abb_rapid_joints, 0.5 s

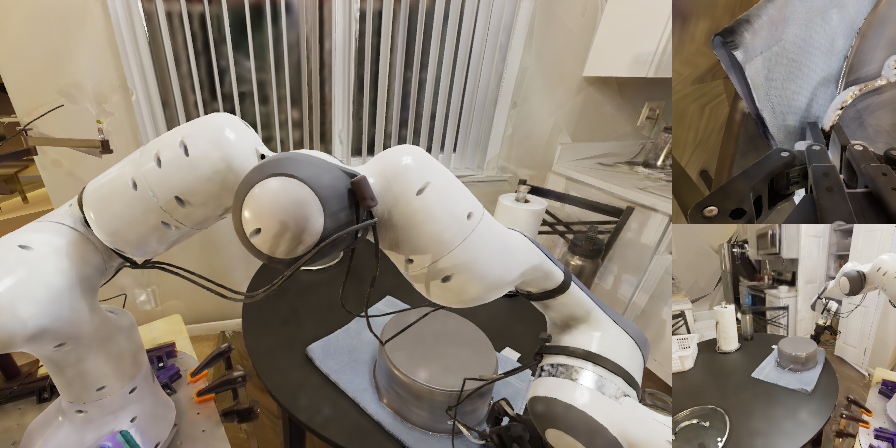R joints -32 60 -15 -77 46 105 -58, 534 -335 24, 10 61 -79, 12 78 62, 11. Camera 91 -482 628, 51 75 -43, 83 -56 1
MoveAbsJ [-32.5,60.1,-14.7,-77.3,45.9,104.6,-57.6], vmax, fine, tool0;
g_MoveTo 11.5;

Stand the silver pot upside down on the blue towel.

MoveAbsJ [-32.2,59.6,-14.7,-77.8,45.7,104.6,-57.1], vmax, fine, tool0;
g_MoveTo 29.5;
